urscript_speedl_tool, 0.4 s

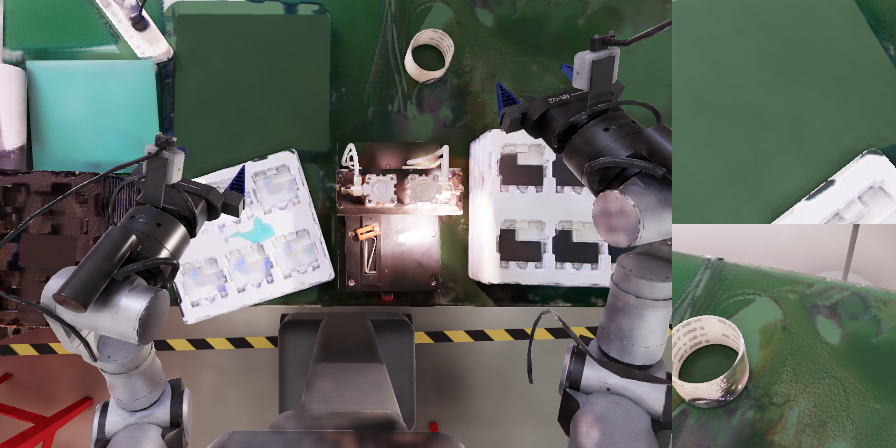R 299 614 243, -23 56 80, 96 1 27, 103. L -213 638 119, 23 62 75, 96 0 -30, 103. Camera 821, -1 100 2, 100 1 0

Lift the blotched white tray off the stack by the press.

speedl(in_tool([0.000, 0.000, 0.000, 0.00, 0.00, 0.00]), a=5) # right
rq_move(0) # right
speedl(in_tool([-0.179, 0.031, -0.040, -0.76, -0.36, 0.83]), a=5) # left
rq_move(0) # left
